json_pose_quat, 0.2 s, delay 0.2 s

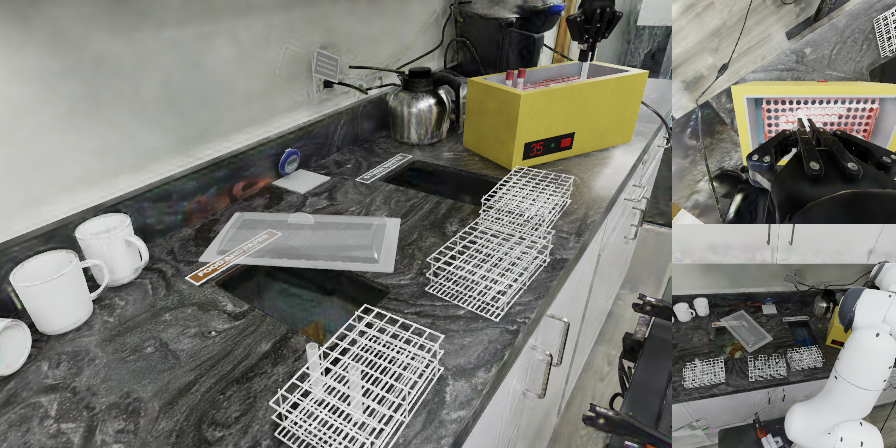R 512 -424 206, -1 1 -100, 37 93 0, 12. Camera 105 671 414, 66 -57 -49, -68 -73 -7
{"arm": {"position": [0.512, -0.424, 0.206], "rotation": [0.004, -0.188, -0.982, -0.002], "gripper": 0.012}}

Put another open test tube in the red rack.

{"arm": {"position": [0.513, -0.425, 0.194], "rotation": [0.004, -0.189, -0.982, -0.002], "gripper": 0.000}}
